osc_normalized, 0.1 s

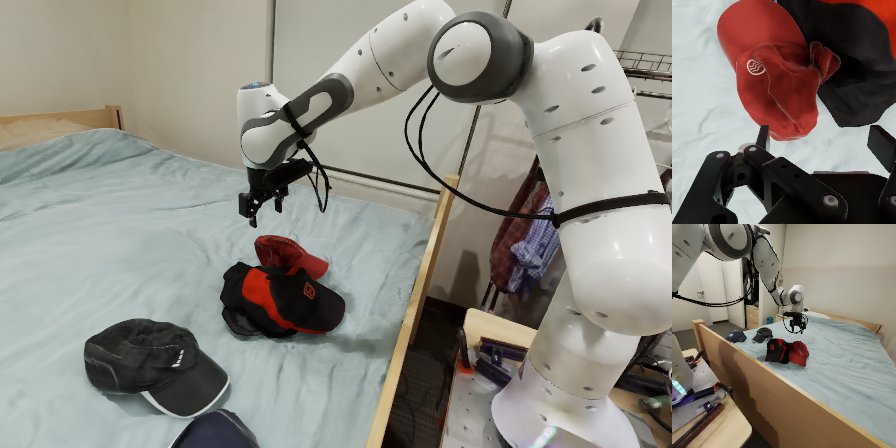R 690 -176 191, 3 -18 -98, 19 97 -18, 87. Camera 200 516 589, 35 -84 -43, -90 -43 10

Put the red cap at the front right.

[0.000, -0.017, -0.001, 0.000, 0.000, -0.008, -1.00]
